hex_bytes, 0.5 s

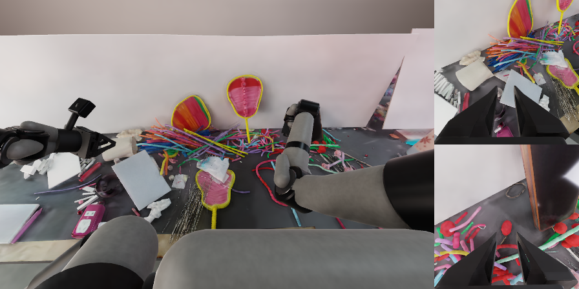R 343 511 556, 23 87 44, 90 -1 -44, 35. L -334 350 354, 31 69 65, 91 -2 -42, 30. Base. Camera 553, 0 71 70, 100 0 0

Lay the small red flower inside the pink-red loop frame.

8237C68848128007F998A800800800800800800AAE800800800
